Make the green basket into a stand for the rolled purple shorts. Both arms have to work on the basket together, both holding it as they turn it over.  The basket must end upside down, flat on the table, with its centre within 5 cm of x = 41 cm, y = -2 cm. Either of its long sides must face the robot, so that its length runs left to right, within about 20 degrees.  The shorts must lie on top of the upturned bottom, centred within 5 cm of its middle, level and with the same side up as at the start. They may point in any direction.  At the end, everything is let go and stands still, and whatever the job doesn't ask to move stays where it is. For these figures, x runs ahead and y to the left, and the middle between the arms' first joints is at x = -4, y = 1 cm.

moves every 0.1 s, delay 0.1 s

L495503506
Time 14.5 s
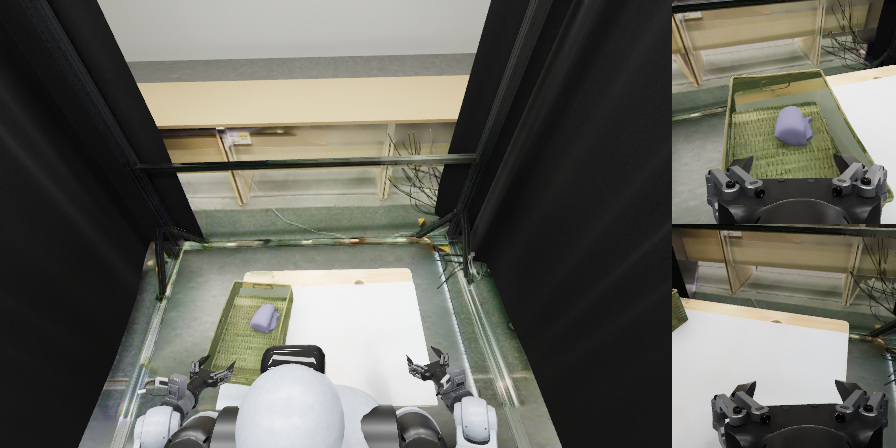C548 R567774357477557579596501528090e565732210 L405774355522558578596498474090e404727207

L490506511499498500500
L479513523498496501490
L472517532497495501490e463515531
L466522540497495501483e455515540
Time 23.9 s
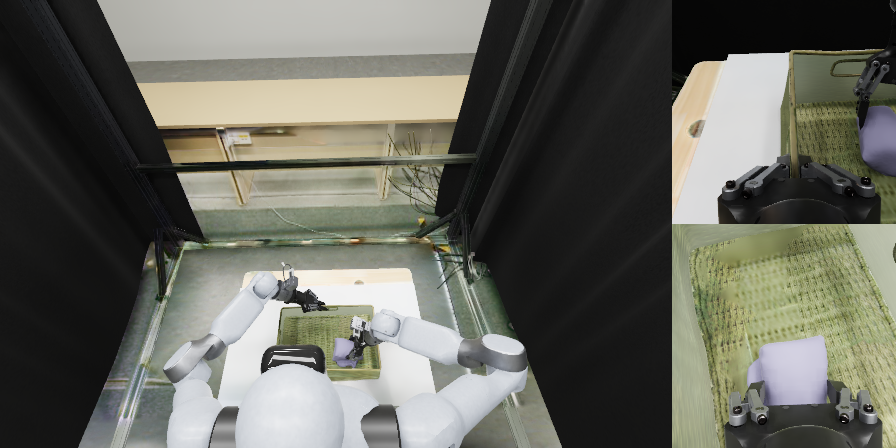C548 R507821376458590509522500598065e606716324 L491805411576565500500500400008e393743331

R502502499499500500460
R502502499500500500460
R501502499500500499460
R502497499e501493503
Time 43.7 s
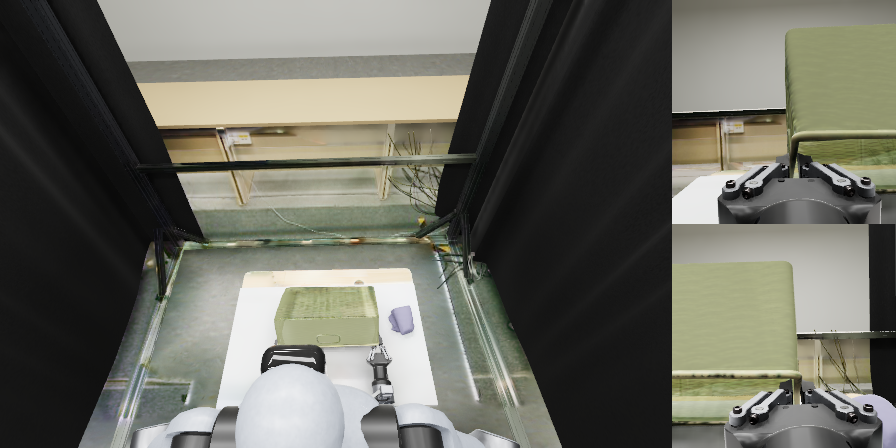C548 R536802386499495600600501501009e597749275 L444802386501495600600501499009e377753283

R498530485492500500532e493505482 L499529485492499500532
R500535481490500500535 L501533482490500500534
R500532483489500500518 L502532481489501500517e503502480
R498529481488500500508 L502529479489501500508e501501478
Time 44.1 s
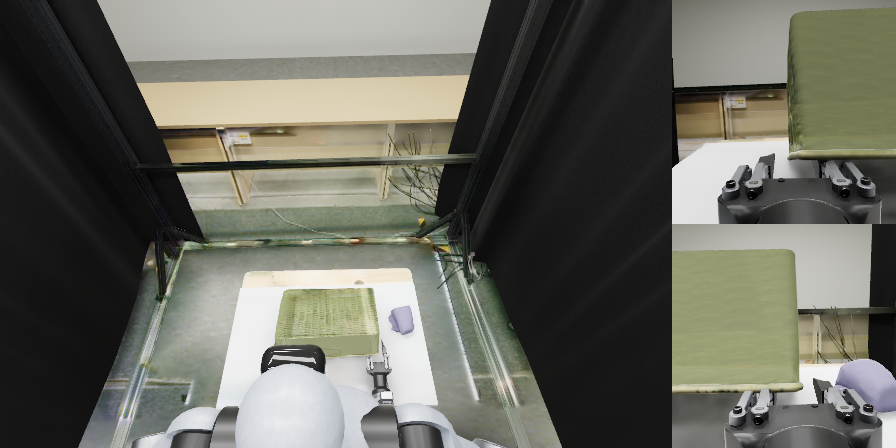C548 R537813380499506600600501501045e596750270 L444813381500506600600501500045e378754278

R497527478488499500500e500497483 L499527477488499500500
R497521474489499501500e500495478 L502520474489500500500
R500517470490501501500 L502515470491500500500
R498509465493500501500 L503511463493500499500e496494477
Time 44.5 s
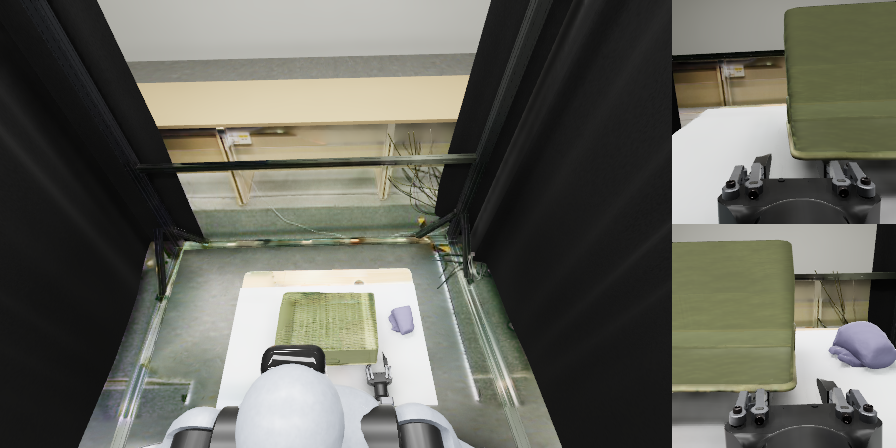C548 R536824370498523597600501502050e597748264 L443823371499522597600502500049e377753271

R498506462496500500500 L502507460495500499500e497494472
R498504474e499495482 L501504473497500500500
R497500475496500501500e500492480 L500499475496500500500
R499494473496501501500 L501494472496500500500
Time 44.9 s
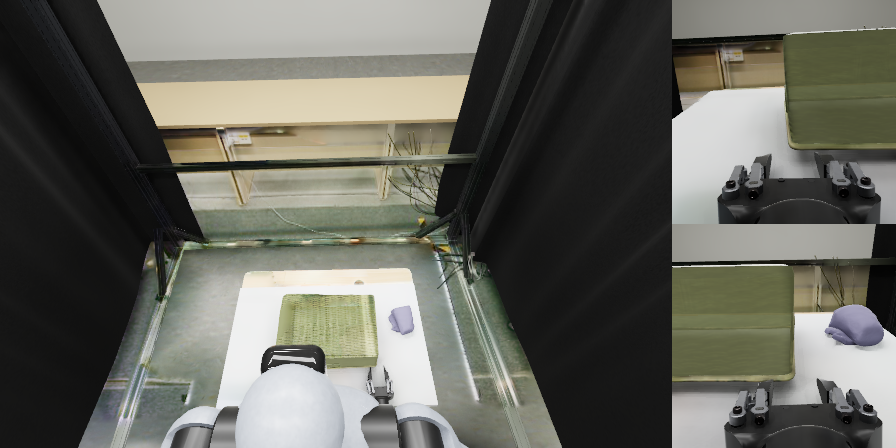C548 R537825360498527596600501502050e599745259 L444825361499527596600501500049e376751264

R498497476497500501500 L502496475497501499500
R499488481494500500500 L503487480494501499500e490487486
R499476481490500500500 L501474481490500500500e483479486
R496473484490500501500e518473493 L503471485491499499500
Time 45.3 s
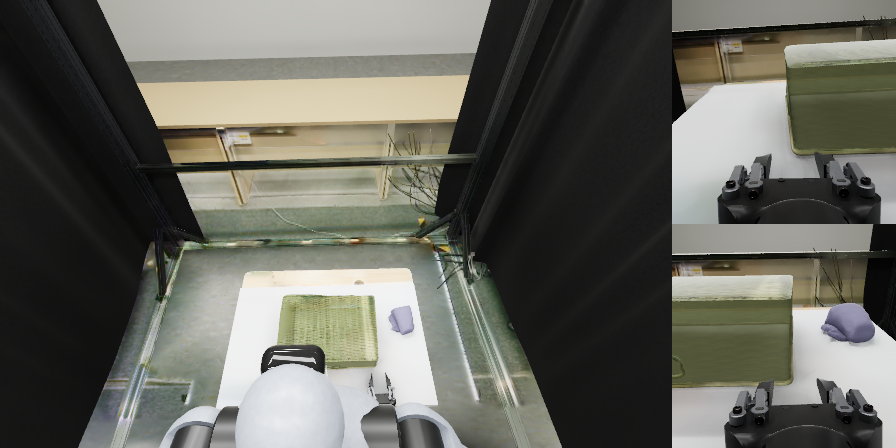C548 R537820353499533594600500501050e602739255 L443821353500534594600502500050e372746261

R496476491492500501500e513479494 L504474492493500498500
R498488496496500501500 L503486496496500499500
R499496498 L502494498
R499502496 L502500497
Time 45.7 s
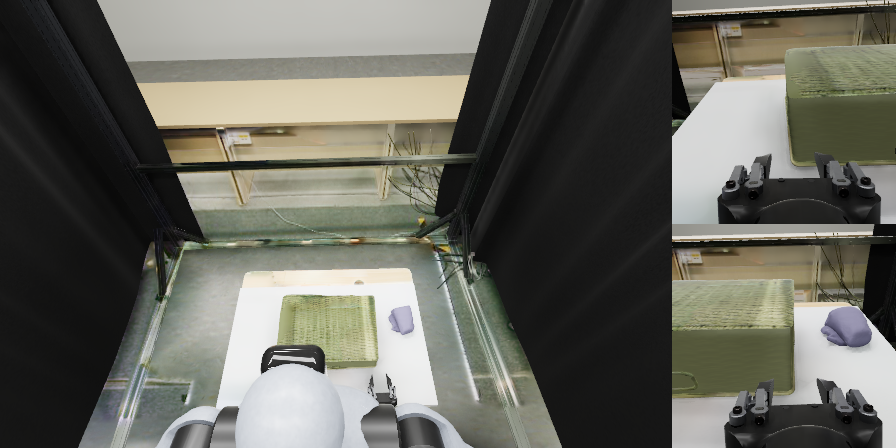C548 R536812350498541591600501501050e607732254 L444813350500541591600501500050e368741259

R499503496 L502501497
R500503497 L501501497
R500502498 L501501497
R499502498 L501500498
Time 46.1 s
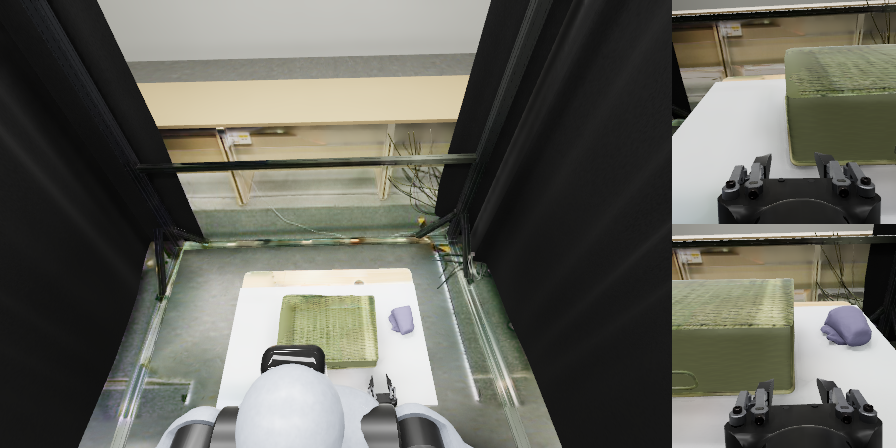C548 R536813350498541591600501501050e607731254 L444813350499541591600501500050e368741259

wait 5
R507496500499500500500 L498496499499501500500
R514493500498500500500 L495492499
R529484506495499500509 L487483499497503500513
R539478510492498500509 L482477499496504500513
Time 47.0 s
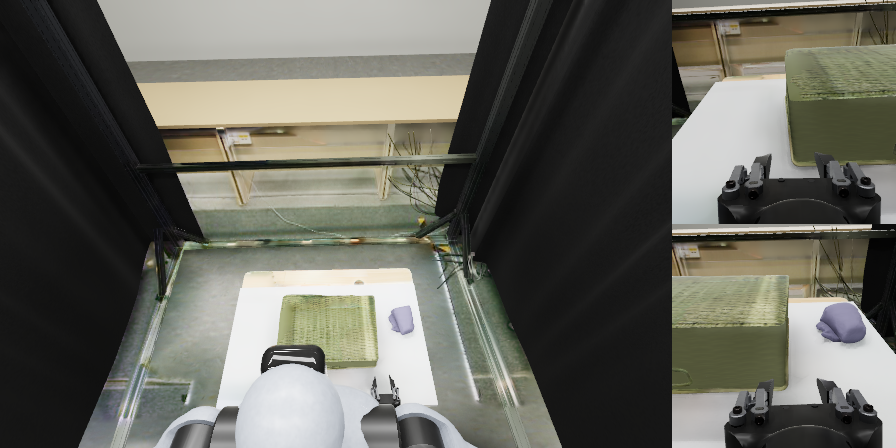C548 R542812349498547588600502501052e612722259 L442810349501544590600501498053e363735261

R544471521491497499514 L477471502496504500519
R543470527489496500510 L476471501495505500512
R539471540489496499514 L472471502495505500518
R535473548490496499509 L471471503495505500512e475434521
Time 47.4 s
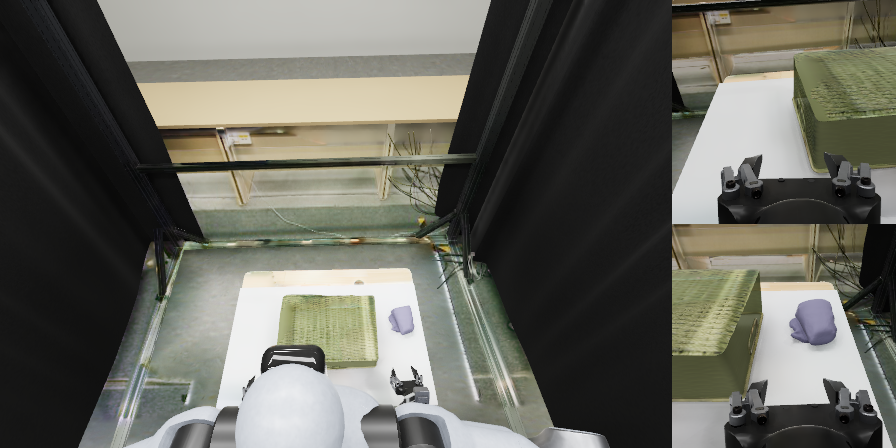C548 R559805356496560580600501504066e623700271 L433801348506550586600501492072e353719266

R527479555490496499513 L475476504496504500516e482440520
R524485560490496498509 L479480504497503500510
R517493561493498499513 L487487502499502500506
R512499559495499499509 L494492502
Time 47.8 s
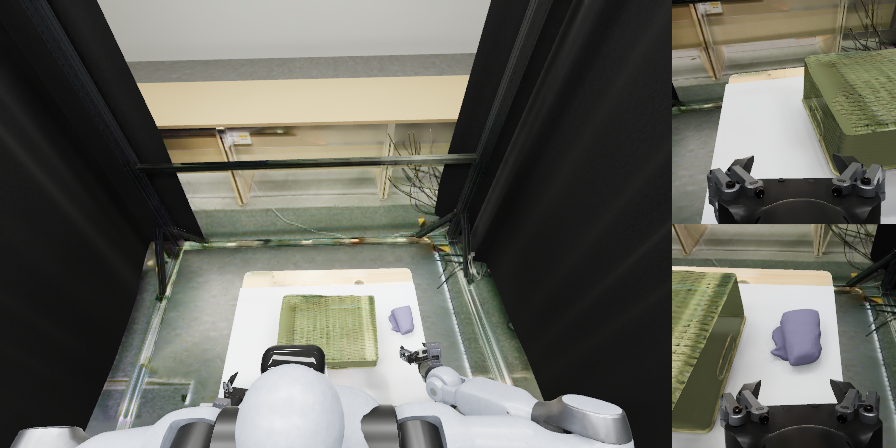C548 R568800375493574567599501510081e624687279 L423793349510555583599501487089e346697274

R505503542497500500507 L498497501
R504500532e492546493 L499498501
R501500516e494526494
R501499507
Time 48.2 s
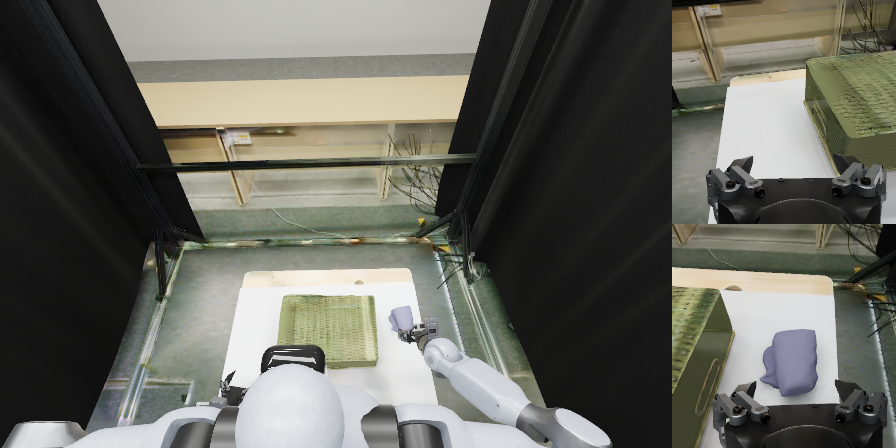C548 R570802390492577564599501511089e622705275 L422792349511555583599502486089e346694275

R502498502
R501498502
R501498502
R501498502
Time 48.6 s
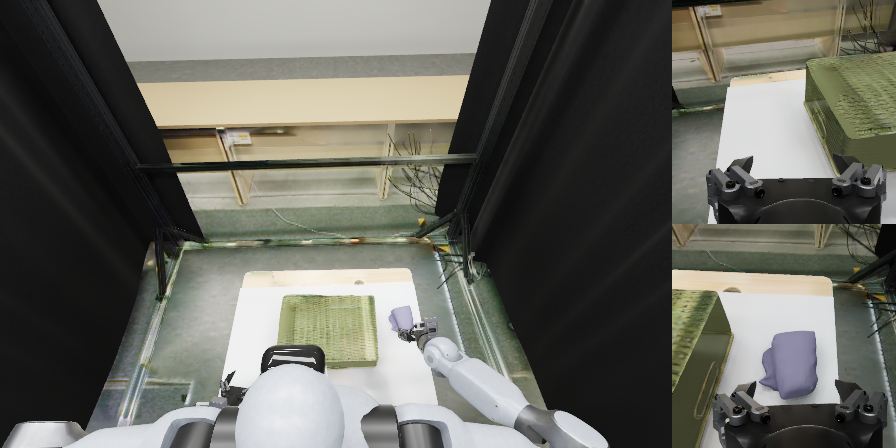C548 R570802390492577564599501510089e621708275 L422792349511555583599501486089e346694275

R501498502
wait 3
R500504505
R499510509
R497522517500502501500
R497530524500503501500
R497535528
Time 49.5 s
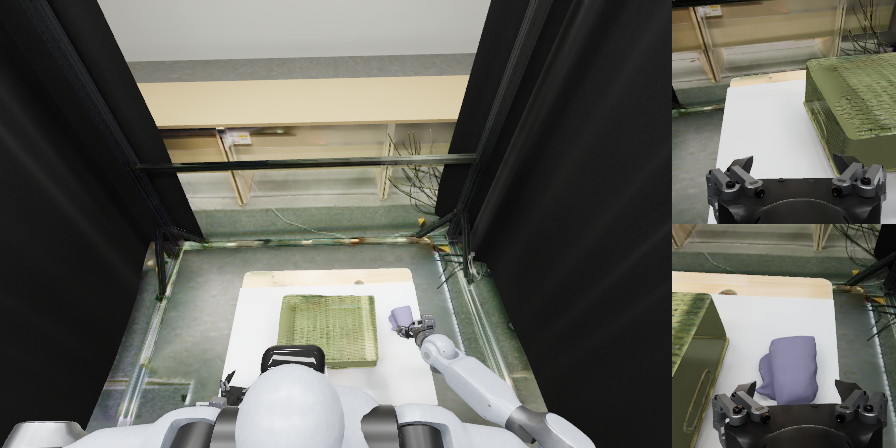C548 R569807396493576565600501509089e618717276 L422792349511555583599501486089e346694275

R498535529499502500500
R499530524
R498524519e490516519
R500516511e497504514
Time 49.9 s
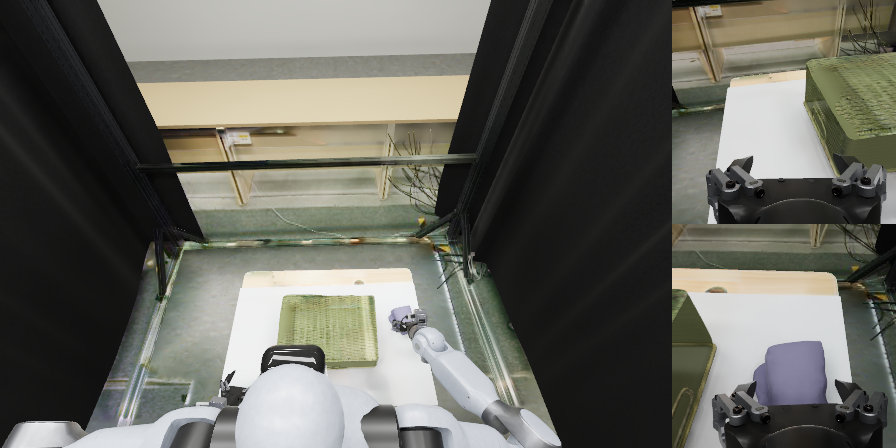C548 R568819407495576565600501507089e611733282 L422792349511555583599501486089e346694275

R499509505
R498505501500500501460
R497503500500500501460
R498502499500500500460
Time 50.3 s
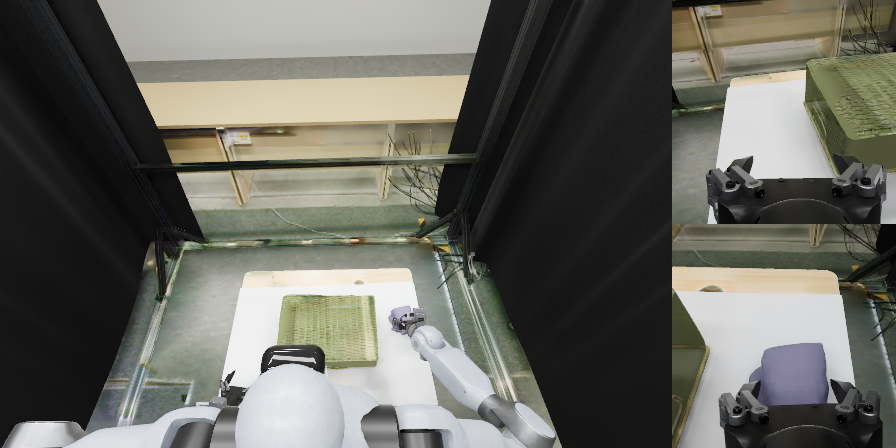C548 R569822409495576565600501507073e610734285 L422792349511555583599501486089e346694275

R498502498499500500460
R498502498499500500460
R498502498499500500460
R498502498500500500460
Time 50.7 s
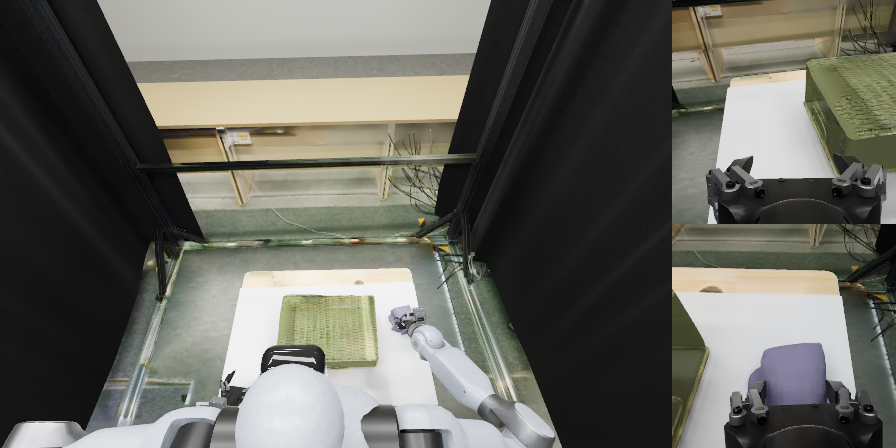C548 R568822409495576565600501507064e610734285 L422792349511555583599501486089e346694275

R498502498
R498502498
R499502498
R499502499
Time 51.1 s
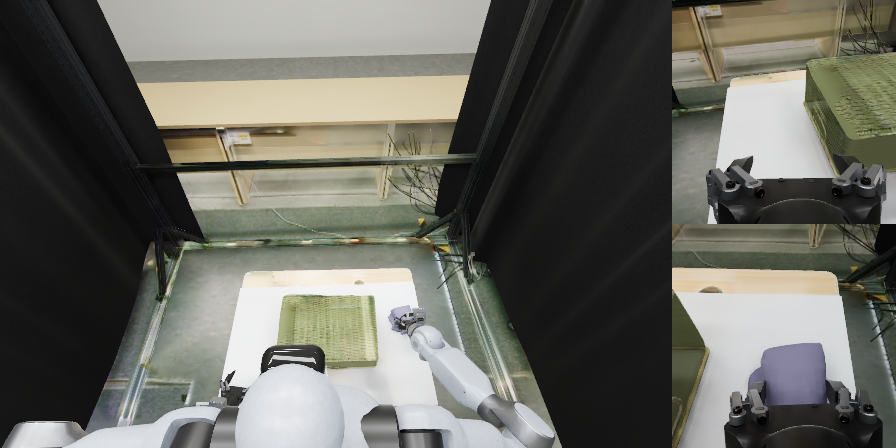C548 R568822409495576565600501507064e610734285 L422792349511555583599501486089e346694275

R499502499
R499501499
R499501499
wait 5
R500498499
R500495499
R501483497
R503471497
R505455499e517470498
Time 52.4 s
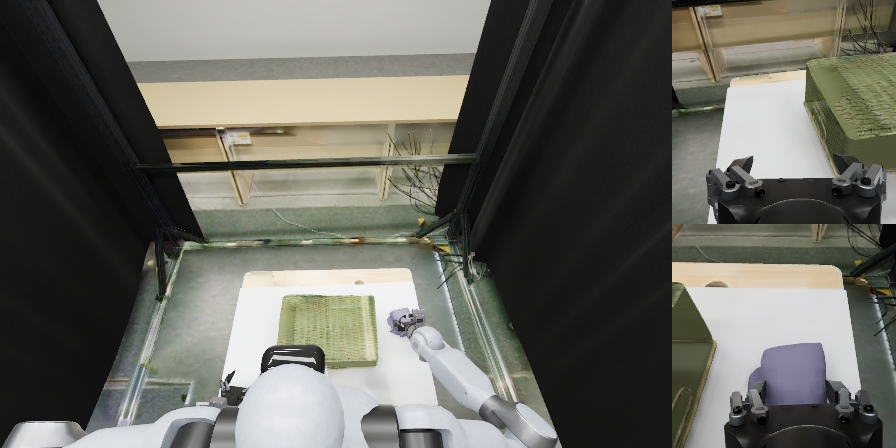C548 R567820406494578563600502507064e611731284 L422792349511555583599501486089e346694275

R505445500e519464498
R504444500
R502446500
R503458500
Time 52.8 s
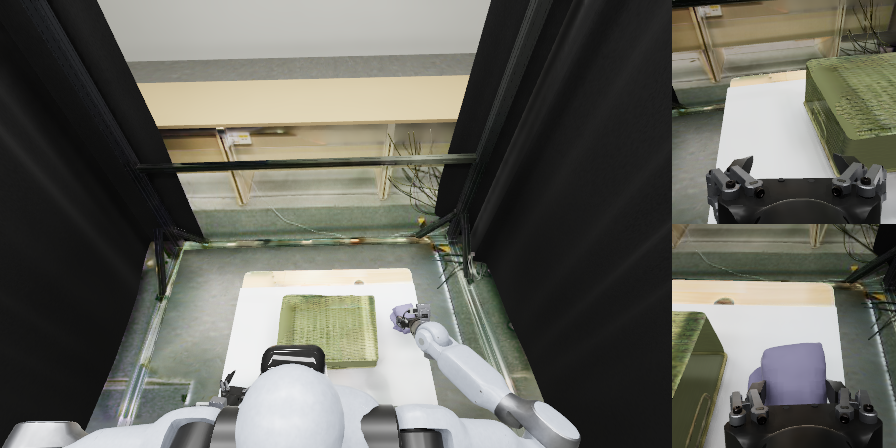C548 R568804403494578563600502507064e617720283 L422792349511555583599501486089e346694275

R503467503
R503481504
R504487506e503490503
R504491507e502493503
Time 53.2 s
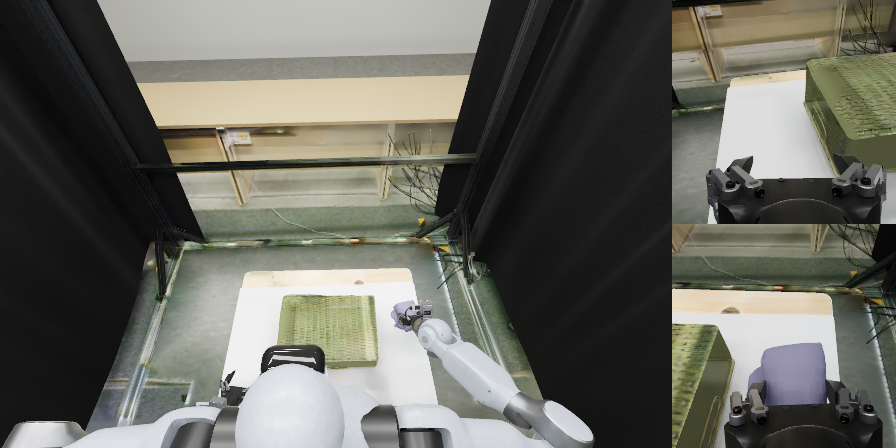C548 R567796401494577563600502508064e620714282 L422792349511555583599501486089e346694275

R504490508
R504490508
R504491507
R503493506
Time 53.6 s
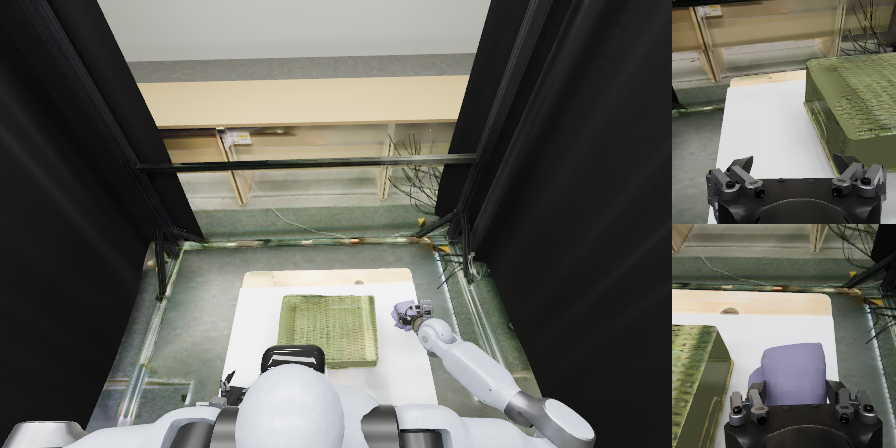C548 R568795401494577564600501507064e620712282 L422792349511555583599501486089e346694275

R502495504
R502497502
R501498501
hold
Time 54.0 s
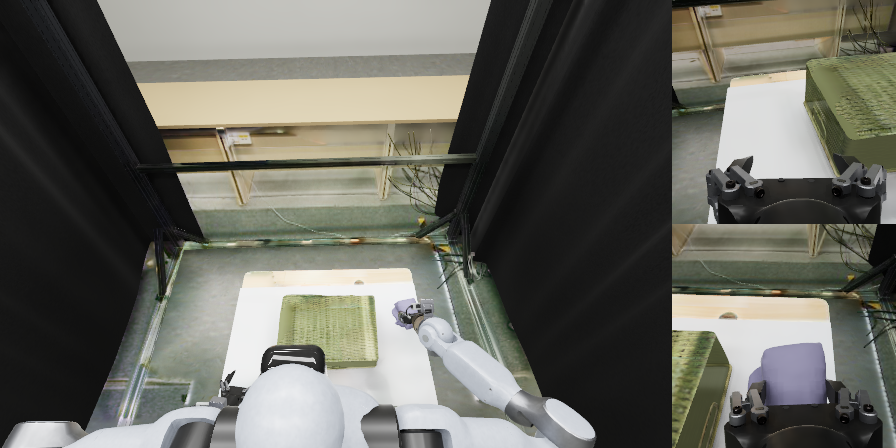C548 R568794403495576565600501507064e620712282 L422792349511555583599501486089e346694275

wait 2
R494495499500499500490
R488490499
R469484497500496501490
R454481496500493501490
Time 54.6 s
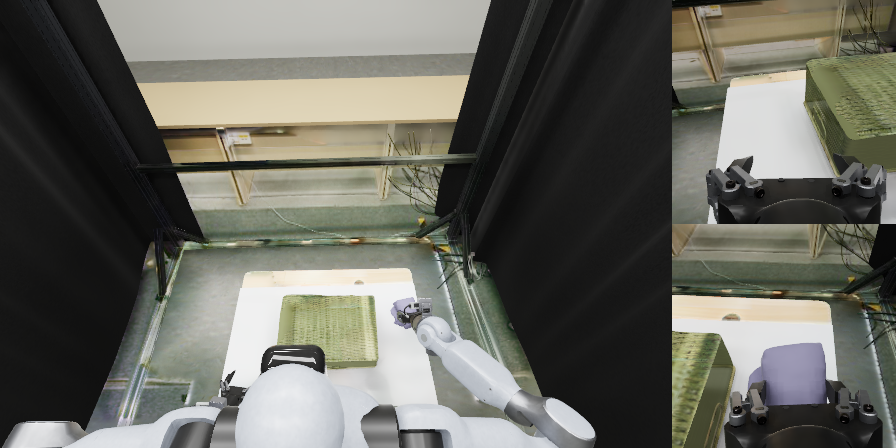C548 R565791402495576564600500508064e620713283 L422792349511555583599501486089e346694275

R440483494500491501490
R435488493500490501490e490522522
R431493492500490502490e487523526
R433495492500490501490
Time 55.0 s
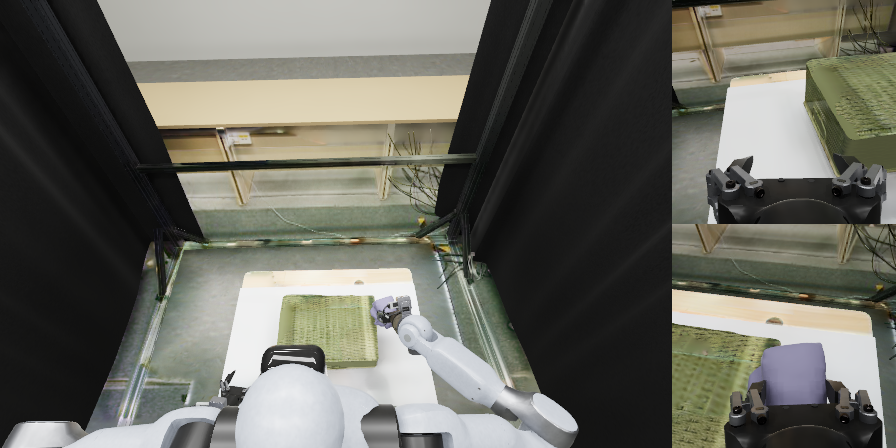C548 R543785400487576564598500520064e616721289 L422792349511555583599501486089e346694275

R431498491499489501490
R432498492500489501490
R433500493500490500490e476523537
R433503492499491500490e475516542
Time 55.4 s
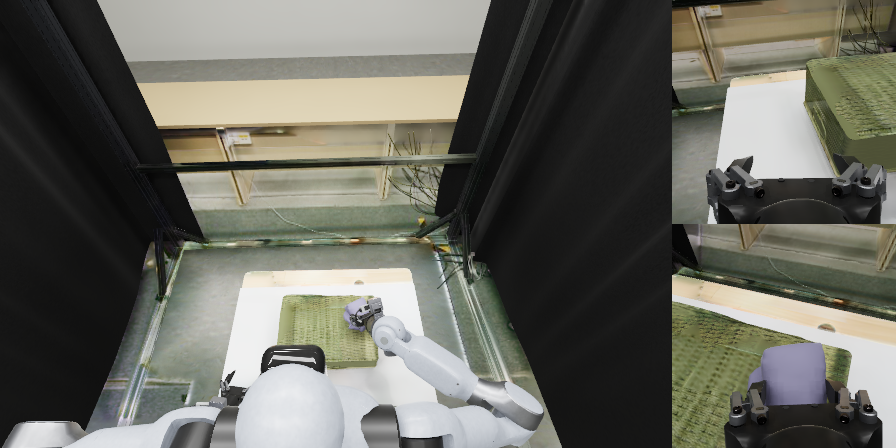C548 R514784396477576561594501534064e605735302 L422792349511555583599501486089e346694275

R438507493500493500490
R445511493500496500490
R461516493
R475516496e490500519
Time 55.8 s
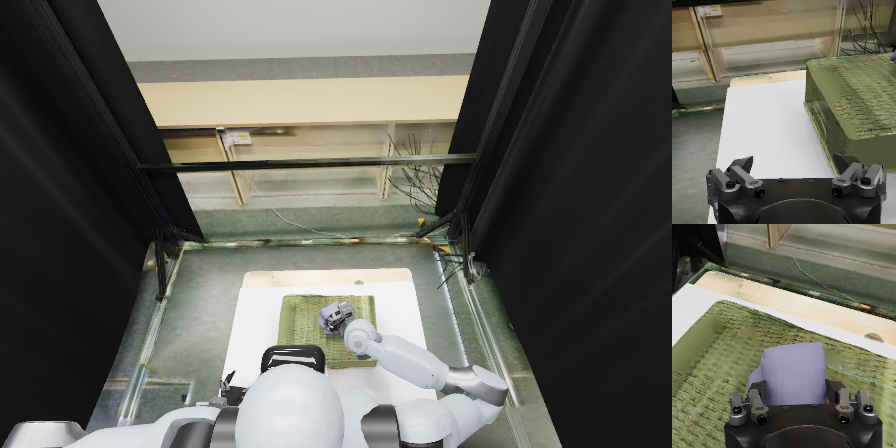C548 R494787394473576559592501540064e596741313 L422792349511555583599501486089e346694275

R491514498e502487517
R497510499
R500506499
R500504498e503495503
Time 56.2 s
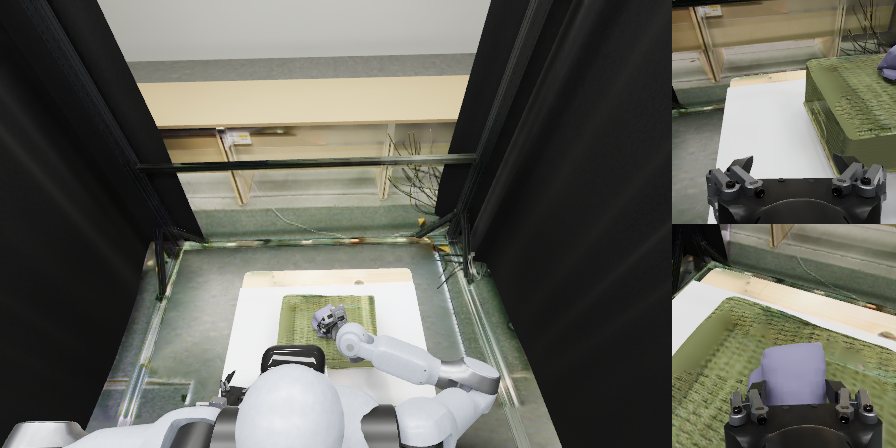C548 R490791394473576559592500540064e594740318 L422792349511555583599501486089e346694275

R499502498e503495503
R499502498
R499502498
R499501498
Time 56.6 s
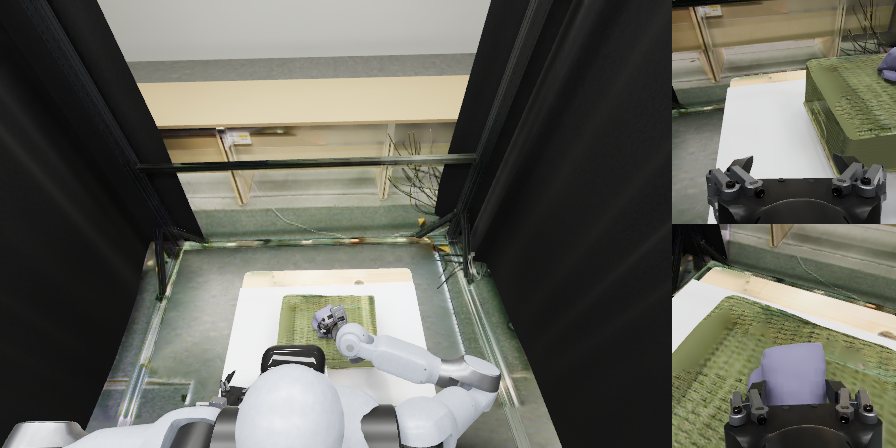C548 R490791394474576559591500540064e594739318 L422792349511555583599501486089e346694275

R499501498
hold
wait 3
R500501500500499500527
R500501500500500500527
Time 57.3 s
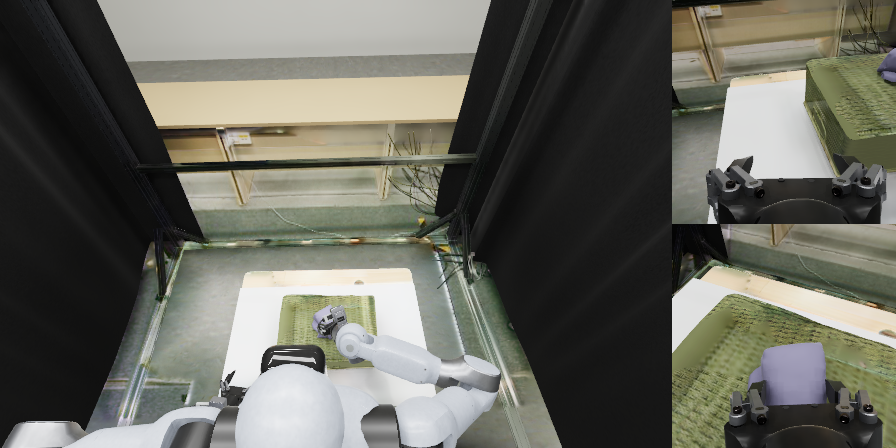C548 R490791393473576559591501541065e594739319 L422792349511555583599501486089e346694275

R501501501500500500523e504490507
R501501501500500500508e504490507
R504495497
R505490492
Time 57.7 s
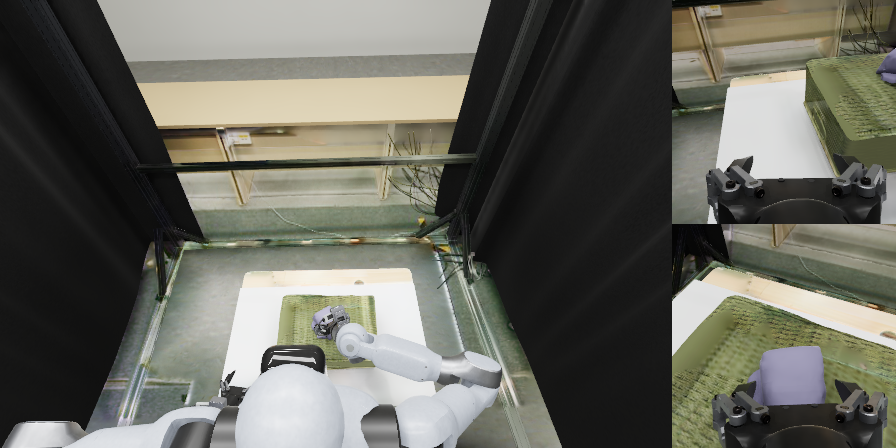C548 R490791393473576559591501541089e597735320 L422792349511555583599501486089e346694275

R512476485e518476501
R518465481e525467499
R525459478
R528460475
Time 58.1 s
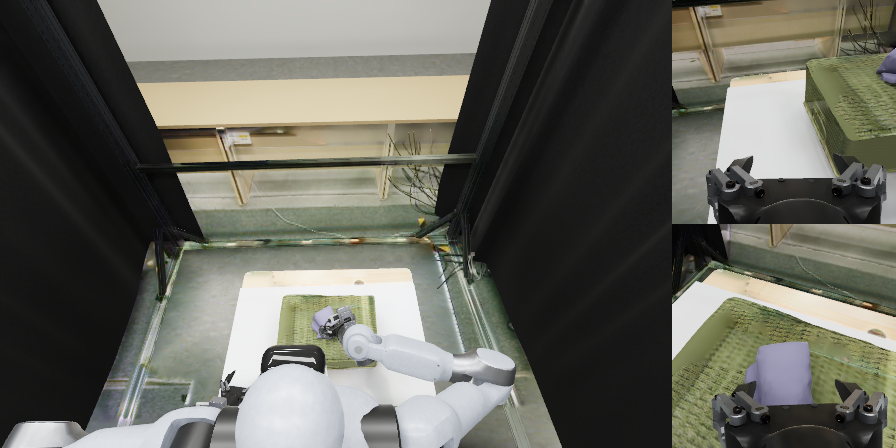C548 R496781387473577559591501540089e603727319 L422792349511555583599501486089e346694275

R533463479
R534467481e532454468
R526477486e524460474
R518486491
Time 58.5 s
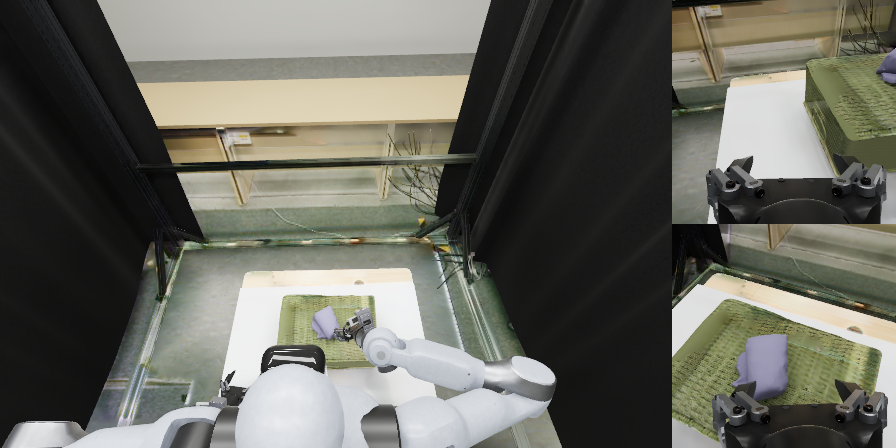C548 R510766379473576559591500541089e615713308 L422792349511555583599501486089e346694275

R508495495
R503498499
hold
hold
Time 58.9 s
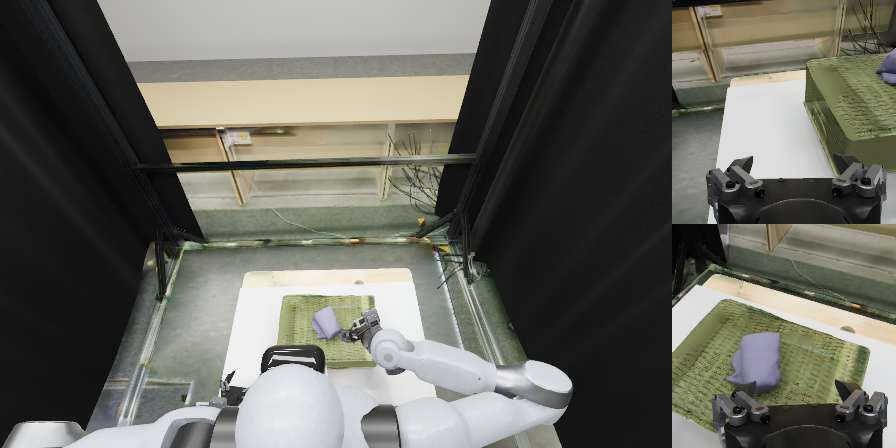C548 R512765377473576559591501541089e618708305 L422792349511555583599501486089e346694275

hold
hold
hold
hold
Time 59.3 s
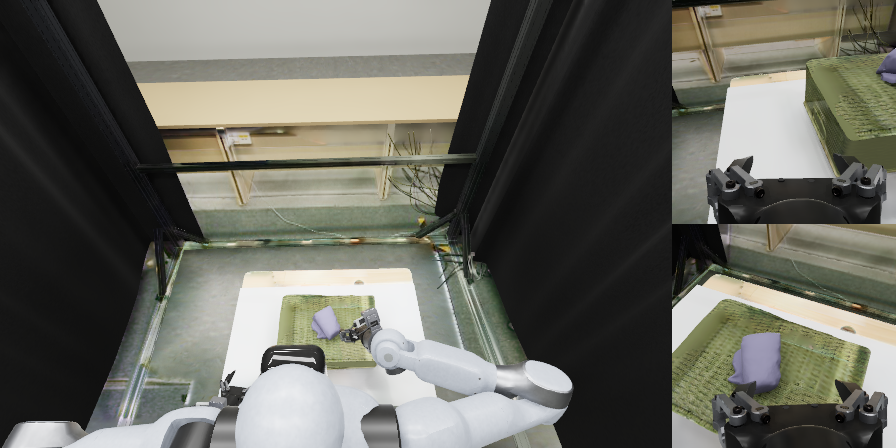C548 R512765377473576559591501541089e618708305 L422792349511555583599501486089e346694275

hold
hold
hold
hold
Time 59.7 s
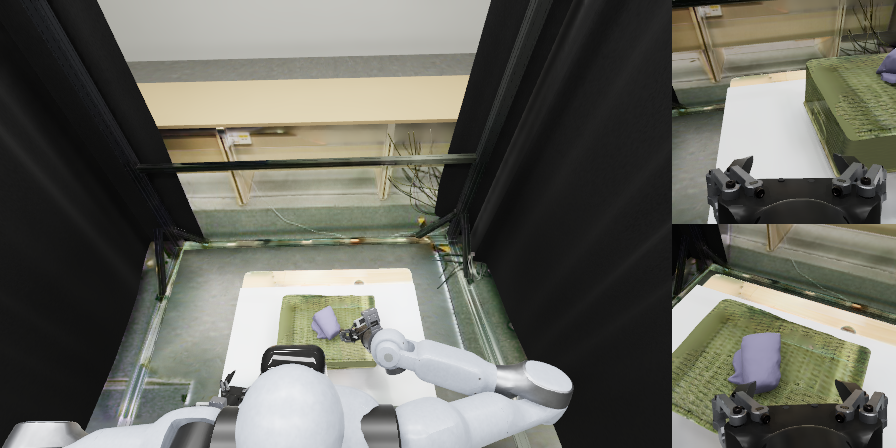C548 R512765377473576559591501541089e618708305 L422792349511555583599501486089e346694275

hold
hold
hold
hold
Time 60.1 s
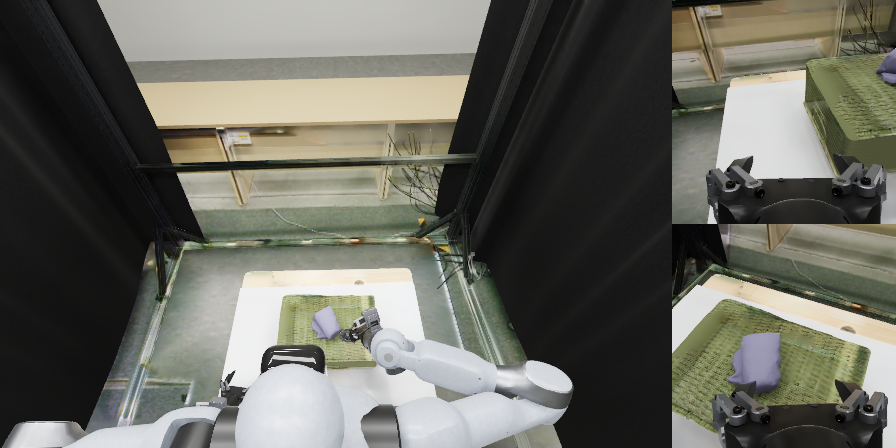C548 R512765377473576559591501541089e618708305 L422792349511555583599501486089e346694275

done
